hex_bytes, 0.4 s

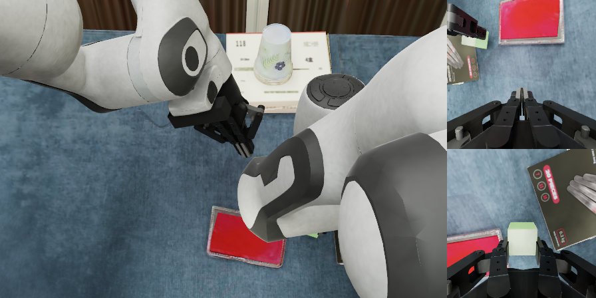R 140 859 424, 3 100 -2, 93 -4 -37, 32. L 36 831 552, 40 89 -22, -89 44 14, 1. Camera 911, 0 84 55, 100 0 0

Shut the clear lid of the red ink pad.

97AA5A80F808808805FF18C77FB80B800800800FFF
